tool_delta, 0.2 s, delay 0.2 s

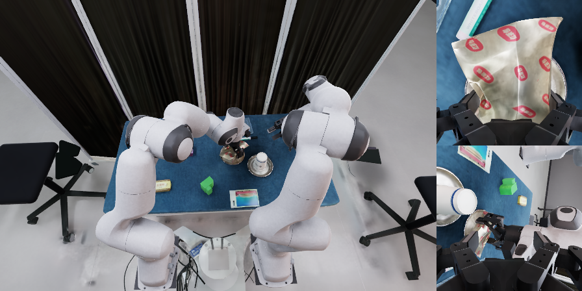R 252 886 657, -84 47 -26, -45 -88 -14, 74. L 67 1075 677, 0 100 0, 67 0 -75, 85. Camera 1102, -1 83 56, 100 1 0

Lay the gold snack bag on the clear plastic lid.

R501500501500500500501 L501500501500500500488
